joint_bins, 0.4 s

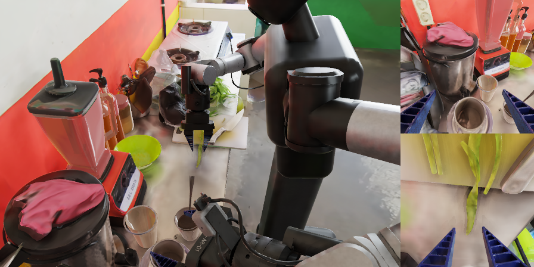R joints -31 -47 35 -114 -64 83 44, 283 -113 36, -3 29 -96, -99 -13 -1, 41. L joints 87 59 49 -124 11 -41 32, 246 409 303, 88 -39 -28, -41 -91 -1, 103. Camera 138 718 823, 12 -75 -64, -99 -16 -1

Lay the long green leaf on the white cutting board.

128 131 130 133 130 126 127 63 128 128 128 128 128 128 128 255
